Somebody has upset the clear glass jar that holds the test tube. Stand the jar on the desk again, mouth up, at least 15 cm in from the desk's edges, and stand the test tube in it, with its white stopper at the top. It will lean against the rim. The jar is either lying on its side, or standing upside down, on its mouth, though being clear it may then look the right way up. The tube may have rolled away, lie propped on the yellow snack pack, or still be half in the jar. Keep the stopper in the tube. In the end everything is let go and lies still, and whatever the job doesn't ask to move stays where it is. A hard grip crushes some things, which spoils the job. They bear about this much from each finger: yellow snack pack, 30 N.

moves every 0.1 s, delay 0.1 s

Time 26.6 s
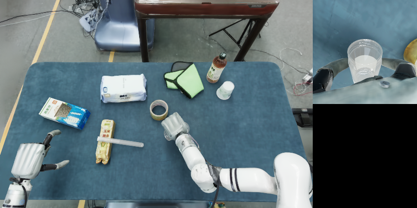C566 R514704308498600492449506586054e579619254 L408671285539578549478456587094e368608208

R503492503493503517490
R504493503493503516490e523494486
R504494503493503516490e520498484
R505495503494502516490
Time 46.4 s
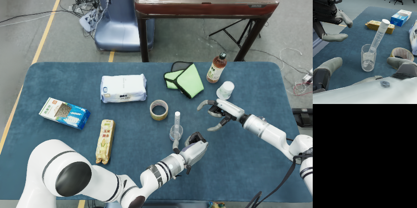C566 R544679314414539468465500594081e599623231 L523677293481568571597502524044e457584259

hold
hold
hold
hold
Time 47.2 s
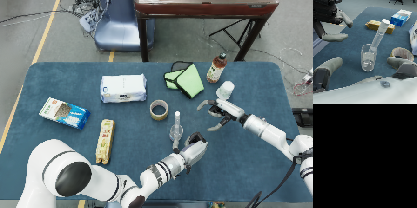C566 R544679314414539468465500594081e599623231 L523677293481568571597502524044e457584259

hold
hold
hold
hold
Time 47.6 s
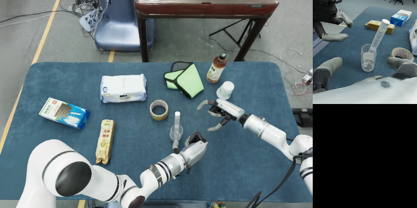C566 R544679314414539468465500594081e599623231 L523677293481568571597502524044e457584259

done
